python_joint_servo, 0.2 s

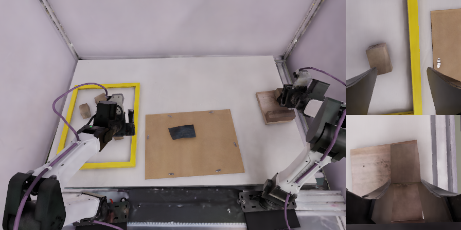R joints -32 108 58 9 -24 -16, 422 -500 50, 81 -2 -59, -5 -100 -4, 38. L joints -15 76 42 -15 -4 -9, 314 227 88, 65 -11 -75, -10 -99 6, 80. Camera -98 30 856, 51 -1 -86, -7 -100 -3
right.servo_j([-0.564, 1.887, 1.015, 0.165, -0.426, -0.285])
right.gripper.move(0.038)
left.servo_j([-0.270, 1.324, 0.725, -0.257, -0.067, -0.165])
left.gripper.move(0.080)

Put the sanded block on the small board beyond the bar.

right.servo_j([-0.568, 1.864, 1.024, 0.235, -0.495, -0.302])
right.gripper.move(0.000)
left.servo_j([-0.233, 1.402, 0.790, -0.310, -0.257, -0.307])
left.gripper.move(0.062)
